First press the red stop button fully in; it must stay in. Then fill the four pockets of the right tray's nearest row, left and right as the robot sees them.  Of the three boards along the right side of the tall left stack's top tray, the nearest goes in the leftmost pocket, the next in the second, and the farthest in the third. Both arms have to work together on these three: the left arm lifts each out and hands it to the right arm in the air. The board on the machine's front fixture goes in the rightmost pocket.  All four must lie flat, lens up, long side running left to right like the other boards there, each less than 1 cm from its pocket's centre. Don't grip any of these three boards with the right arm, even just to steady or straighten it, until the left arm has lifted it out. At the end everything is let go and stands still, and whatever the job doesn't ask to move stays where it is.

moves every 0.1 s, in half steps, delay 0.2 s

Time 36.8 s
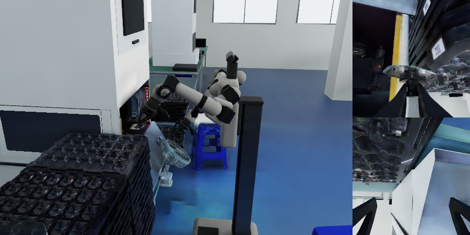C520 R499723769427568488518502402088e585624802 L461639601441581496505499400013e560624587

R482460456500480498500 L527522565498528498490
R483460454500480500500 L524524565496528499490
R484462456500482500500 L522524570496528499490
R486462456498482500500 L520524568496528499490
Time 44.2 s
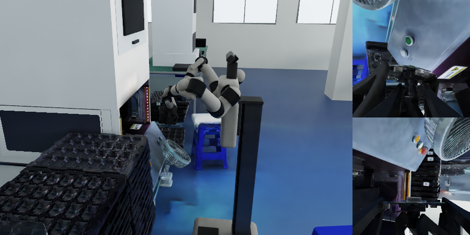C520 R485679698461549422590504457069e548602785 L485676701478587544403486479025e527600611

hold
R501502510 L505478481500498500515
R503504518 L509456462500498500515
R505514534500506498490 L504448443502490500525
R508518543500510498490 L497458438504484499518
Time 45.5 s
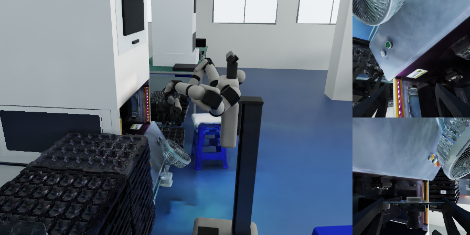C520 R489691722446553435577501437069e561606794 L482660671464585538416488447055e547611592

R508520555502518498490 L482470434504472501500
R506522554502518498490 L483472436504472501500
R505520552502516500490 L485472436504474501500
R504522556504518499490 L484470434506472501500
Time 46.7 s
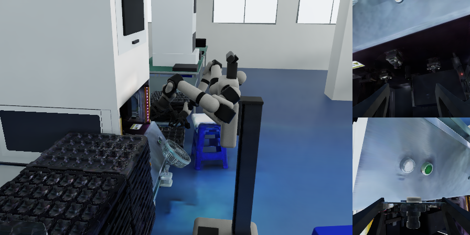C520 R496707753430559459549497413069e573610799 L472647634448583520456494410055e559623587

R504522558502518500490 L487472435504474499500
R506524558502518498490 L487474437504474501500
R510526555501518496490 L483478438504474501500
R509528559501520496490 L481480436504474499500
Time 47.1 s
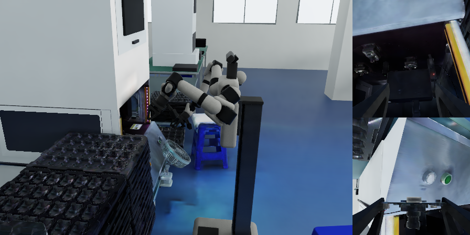C520 R498711764427560468539499408069e575610800 L469641621444582511474496403055e560624587

R509530559502520498490 L481480436502476500500
R510530555502520498490 L478488443502476500500
R514532557501520496490 L469488442502476500500
R514532557499520496490 L465488440502474500500
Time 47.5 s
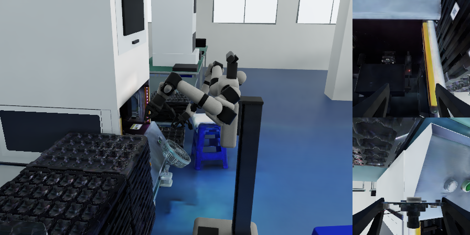C520 R499716775424562478527500404069e576613800 L465638609442582503492498400055e559623587

R512530557499520496490 L460488443500476500500
R516532554499520496490 L454492444500476502500
R516532552501518496490 L452494444500476502500
R511522535499512496490 L469496466500486500500
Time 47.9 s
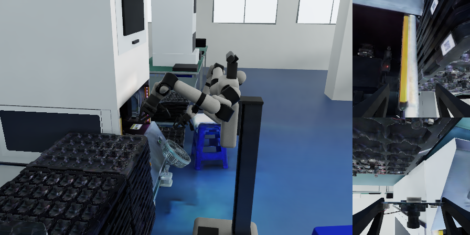C520 R501722788423564490513500401069e579616801 L456636595443582492513500401055e555620588

R509522535499514496490 L465496471498488500500
R509524545501516496490 L454498462500484502500
R512530553501518496490 L449502453500480502500
R509522537499512496490 L465502471498486500500
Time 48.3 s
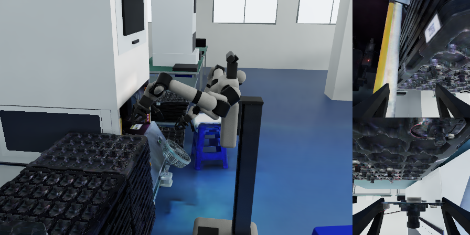C520 R503726795424565497504500400069e580619801 L449636588443581487523500403055e552616589

R505524521500508498490 L471502478498490498500
R502526512 L473504478500490500500
R507530509500504498490 L472504476500490500500
R511530508 L479506483500492500500
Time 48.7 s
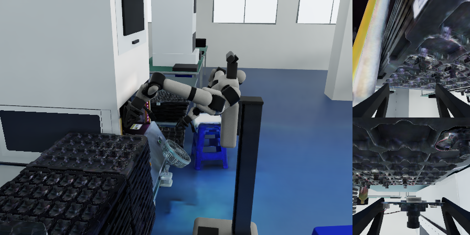C520 R503729801424565502498501400069e583624801 L442636581444581481533500406055e547611591

R507522505e530532498 L482504486498494498500
R503514506500502500490e528528498 L486504490500496498500
R503512504 L489504492500496500500
R495506507 L489502492
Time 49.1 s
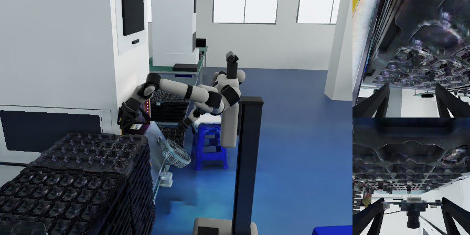C520 R505735802426567504495500400069e588630801 L438636578445581478538500407055e543608594

R495506507 L490506489500496500500
R502510502500500498490 L490504489
R510516499 L493504495500496498500
R504506501 L496504499
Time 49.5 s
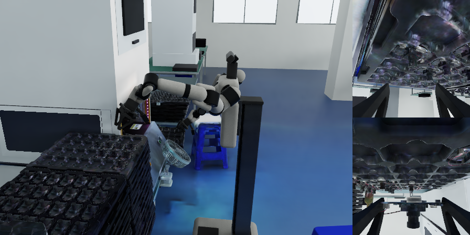C520 R504736803425566504494500400069e590633801 L436637576446580476540500408055e541607595

hold
L502504500
L502504500
L502504500
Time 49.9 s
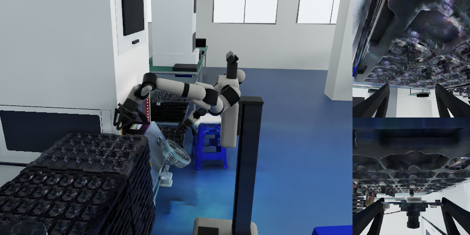C520 R504736803426567504494500400069e592635800 L436636576446581475541499409055e540606596

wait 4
R500512498502500502490 L496514501
R502522498504498501490 L492528499
R508522497 L494524499
R514524496e517526490 L493520497
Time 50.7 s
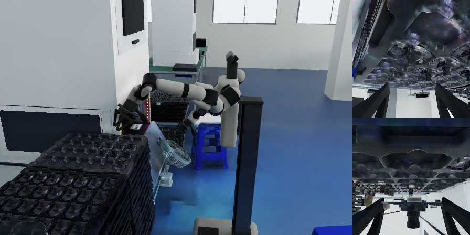C520 R503737804424565505497503400069e595638799 L435639575446581476541500409055e540607596

R502514498e501514494 L490516499
R486500504 L490516499
R482496505 L493516495
R492508503 L493510495
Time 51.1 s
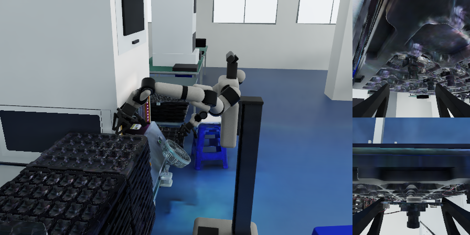C520 R506742803425566505495502400069e600646796 L434644575447581476541500409055e539608596

R500514498 L493506497
R498512498 L492506497
R492508501 L491508495
R494508503 L493506495
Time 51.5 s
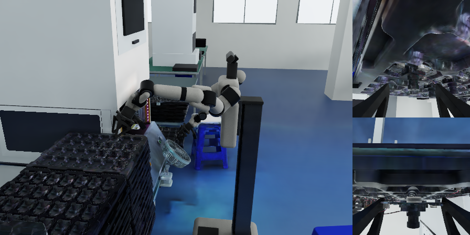C520 R506745803425567505495502400069e601650795 L433646575447581476541500409055e539609596

R496502501e492500501 L495502497
R496498501e491492505 L495498497e500490500
R494494503 L498496498e502490500
R493494507 L496490503
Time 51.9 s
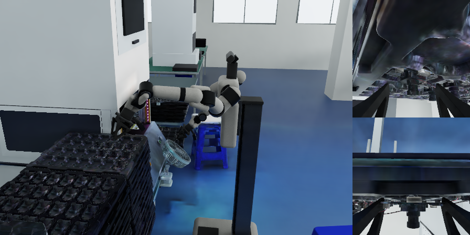C520 R506746802426567504496501400069e600651794 L432648574448581475542499409055e538608597

R495496505 L493486509
R497496505 L495490507
R499498504 L499496504
L498496500
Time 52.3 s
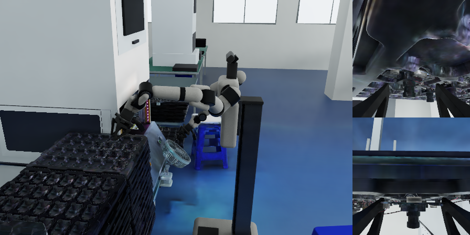C520 R506746803425567504496502400069e600650794 L432647574447581475542499409055e538608597

hold
hold
hold
hold
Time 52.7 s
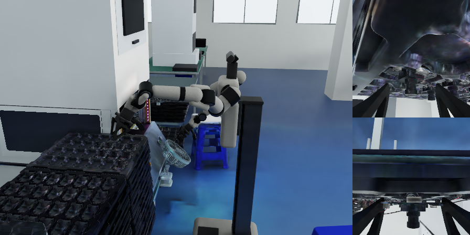C520 R505746803425566505496502400069e600650795 L432647574447581476541500409055e538607597

R498492500
R498484500
R500494500
R503508493
R507514491
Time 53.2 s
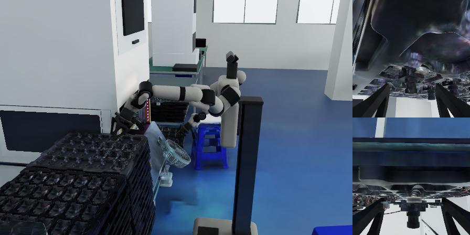C520 R504742805425566506495503400069e599649795 L432647574447581476541500409055e538607597

R509512493
R503504495
R503504495
R503504495
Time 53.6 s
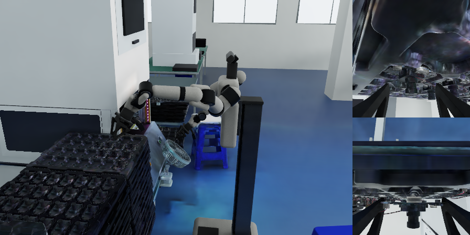C520 R505744804425566506494502400069e600649795 L432647574447581476541500409055e538607597

R503502495
R502502498
hold
R499494496
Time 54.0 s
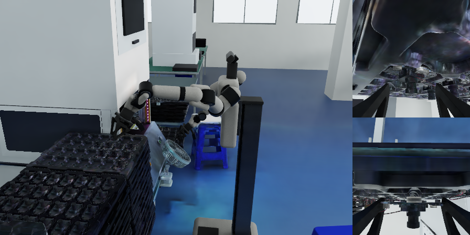C520 R505744804425566505495502400069e599649795 L432647574447581476541500409055e538607597

R495486497
R496494501
R496506503
R500508500
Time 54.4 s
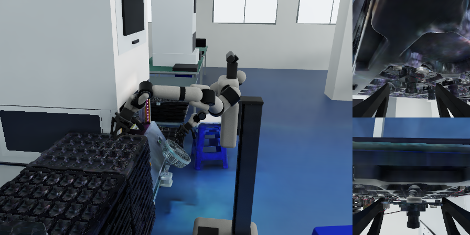C520 R504743804425566505496503400069e599649795 L432647574447581476541500409055e538607597

R500504500
hold
hold
hold
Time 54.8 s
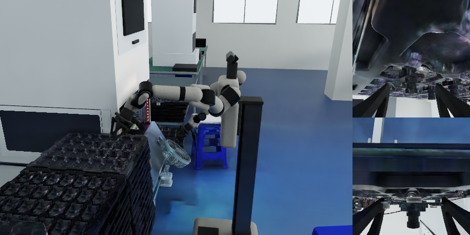C520 R505744803425566505495502400069e600650795 L432647574447581476541500409055e538607597

hold
R500500500500500500514 L500500500500502500460
R500500500500500500510 L502500500500502500460
R500500500500500500508 L502502502500500500460
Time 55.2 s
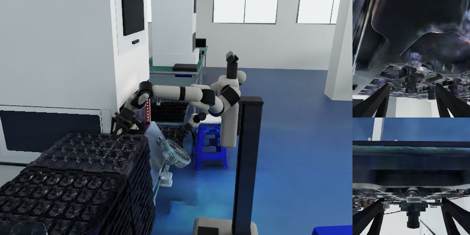C520 R505744803425566505495502400073e599650795 L432646574446581476541500409032e538607597

L502500500500500500479
L500502502500500500488
L500500502500502500488
L500502502502502500488
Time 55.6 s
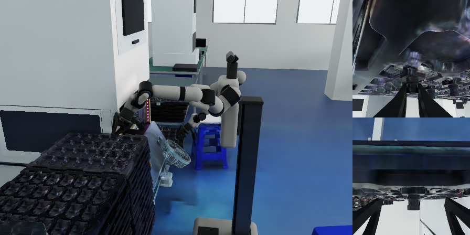C520 R505744803425566505495502400077e599647796 L432646574446581476541500409013e538607597

R500478500 L500478502
R500456500 L502454500
R495444497502498500500 L518442516500506502490
R501452490502494498500 L535444533498512502490
R509478491501496496500 L532472526500510502490
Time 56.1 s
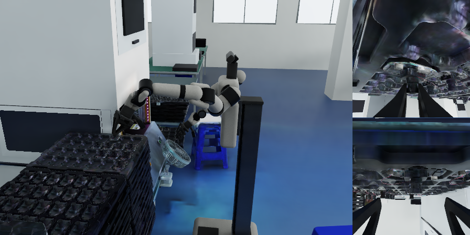C520 R503735803424565504496502400077e594638799 L434639577446581477537499407013e540606596

R501480482501494496512 L537494521502510502490
R491470465500490498512 L550504535502516500490
R482460456498486500508 L559504546502520500490
R483470478500492502500 L536496525500510502490
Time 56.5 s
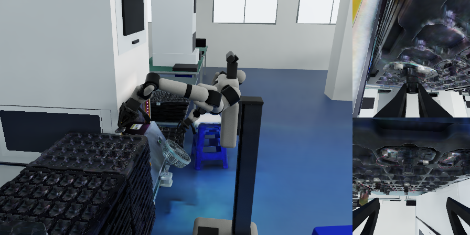C520 R504731797427568499503502400088e586627801 L443637584444581483528499404013e546610592

R488476473500492500500 L536500527502512500490
R494478460498488498500 L548504538500516500490
R487468449498484500500 L558500552502520502490
R488478469500490500500 L536502527502512500490
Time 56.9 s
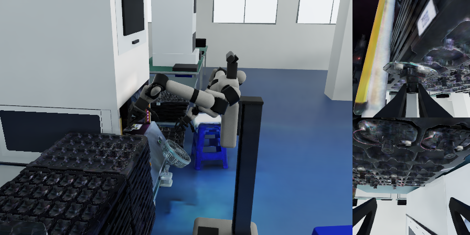C520 R502727792427568494509502400088e583622801 L450637590442581488519499402013e552616589

R493482467500490498500 L531508530500514500490
R492478459500486498500 L537508547498520500490
R484466448500482500500 L547510560498524500490
R490478469500488500500 L531514532500514498490
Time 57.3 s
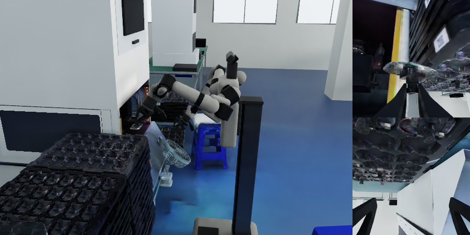C520 R499722784428568487519501402088e580617801 L459638600441580496505499400013e557622587

R489476465500488500500 L525516535500514498490
R490474455500486498500 L526518553498520500490
R484464446500482500500 L532522568498528498490
R482464448500482502500 L525526565498526498490
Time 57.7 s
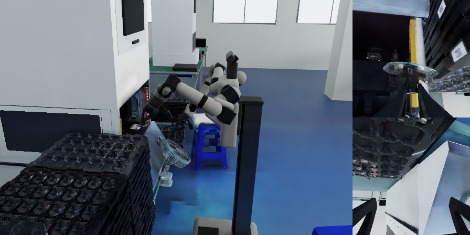C520 R498718777430569482526501403088e579614801 L464640608441581502494498400013e560625586

R486466447498480500500 L519526564496526499490
R488468447498482500500 L517526564496526499490
R487466449498482502500 L515524563498526500490
R488466445498482502500 L514526567498526500490
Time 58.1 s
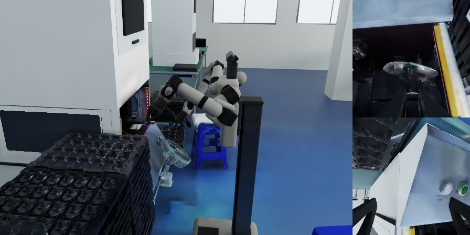C520 R495711768433569473538501408088e577610800 L468645621443582511475496403013e561626586

R491468449498482502500e485484496 L513524563496524501490
R492468447498482502500e485484494 L513526563496524499490
R492470447498482500500 L514528567496526499490
R494472446496484499500 L516528566496526499490
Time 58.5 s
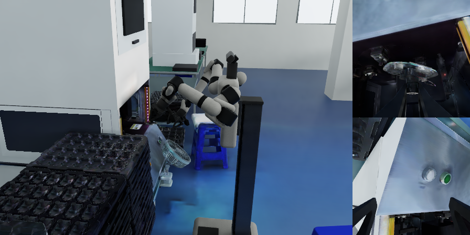C520 R492705758435567464550502413088e575608800 L471649634445581519459493409013e560626586

R497472448496484501500 L515528564496526499490
R500472443496484501500 L516530566496528499490
R500474445494484501500 L516530566496526499490
R500476445494484501500 L516530566495526497490
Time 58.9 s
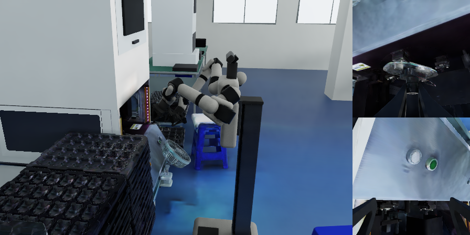C520 R490697748439565456560502420088e573606799 L473654647449582527443491419013e558622587

R502478445494484501500 L516528566495528497490
R504476445494484501500 L515528564496526499490
R505478447494484501500 L517530564496526499490
R506478445494482501500 L518532566494528499490
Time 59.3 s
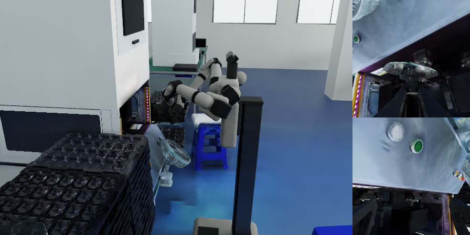C520 R488690737443562446570503429088e571606798 L476659662455583534428489432013e552616589

R506478445494484501500 L517530564493526497490e461480524
R506476445494484501500 L520530566495526497490e459482526
R506474441494482503500 L516532566497526496490
R504476443494482503500 L513532563496526499490
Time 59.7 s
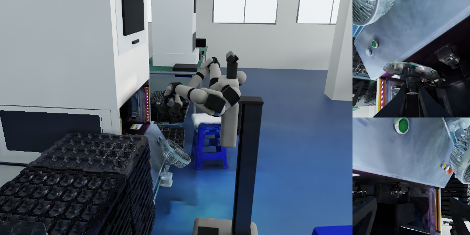C520 R488684727448559438578503438088e567604796 L480664675463584539416487447013e545611594

R504478445492484501500 L515528564496526499490
R505478447492484501500 L515528564496526499490
R503478451494484503500 L510524559496524499490
R502488469496492501500 L505514538496516499490
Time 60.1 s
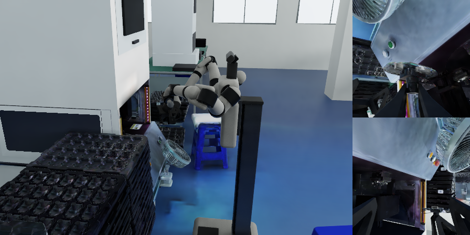C520 R489679717454556430585503447088e563601794 L483670686470585542409487461013e538607599

R503492475496494501500 L505510532498512500490
R502490473496492501500 L503510532500512500490
R500486472496492501500 L503510532500512500490
R501490478496494499500 L504508526498510500490e482476527
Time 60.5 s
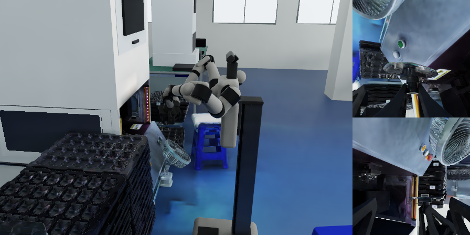C520 R488675710458554427588505454088e559600792 L484673694475587543405486472013e532603605

R502494484e496508499 L503506522500508500490e485476522
R502496486496498501500e498510500 L502504516498506500490
R502498488496498501500 L502502516500506498490
R502498488498496498500 L502504516500506498490
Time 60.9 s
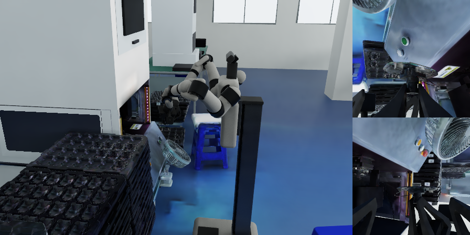C520 R488674708461553425590505457088e558599790 L485674698476587544404485477013e529600609

R500494486 L500504516500506500490
R500494486496498501500 L498502512
R501496492 L497502508
R501500494 L497498505e497490507
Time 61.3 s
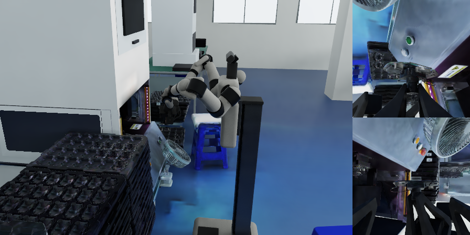C520 R488673706462552424591505458088e557599790 L486675700479587544403486481013e528599611

R501502496 L496496503e499490506
L496498501
hold
hold
